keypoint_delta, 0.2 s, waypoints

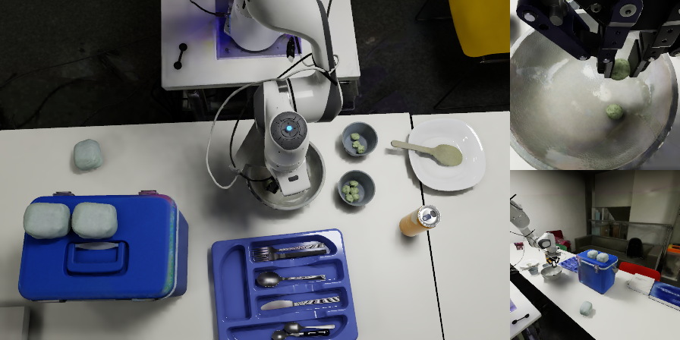R 58 1131 309, 0 100 0, -45 0 -89, 23. Camera 1248, -1 96 28, 100 1 0

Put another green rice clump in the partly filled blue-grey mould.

R500501498502500500502500500
